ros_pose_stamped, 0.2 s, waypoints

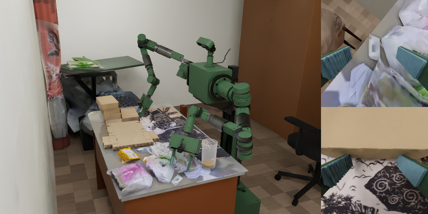R 358 -413 28, 49 -3 -87, -7 -100 0, 86. L 398 462 78, 36 28 -89, 62 -79 0, 86. Camera 944 1676 876, -32 -88 -34, -94 34 0
right_pose: {position: {x: 0.3577, y: -0.4130, z: 0.0285}, orientation: {x: 0.966, y: -0.035, z: 0.255, w: 0.008}}
right_gripper: {position: 0.0860}
left_pose: {position: {x: 0.3983, y: 0.4622, z: 0.0785}, orientation: {x: -0.919, y: -0.318, z: -0.221, w: 0.076}}
left_gripper: {position: 0.0859}

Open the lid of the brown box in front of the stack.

right_pose: {position: {x: 0.3621, y: -0.4133, z: 0.0392}, orientation: {x: 0.965, y: -0.033, z: 0.259, w: 0.010}}
left_pose: {position: {x: 0.3983, y: 0.4619, z: 0.0784}, orientation: {x: -0.919, y: -0.318, z: -0.221, w: 0.076}}
